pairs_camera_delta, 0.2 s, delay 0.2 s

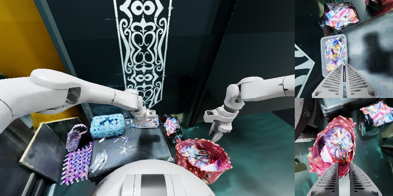R 392 238 717, 0 78 62, 13 -62 77, 33. L -24 185 869, 12 48 87, -3 88 -48, 4. Base. Camera 971, 0 -78 -62

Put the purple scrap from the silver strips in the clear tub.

R: position x=+0 y=+0 z=+0 rotation rx=+0.0 ry=+0.0 rz=+0.1 grip=+3 | L: position x=+25 y=-13 z=+27 rotation rx=+1.1 ry=+0.3 rz=-0.9 grip=-2 | base forward=+0 left=+0 turn_left=+0.0
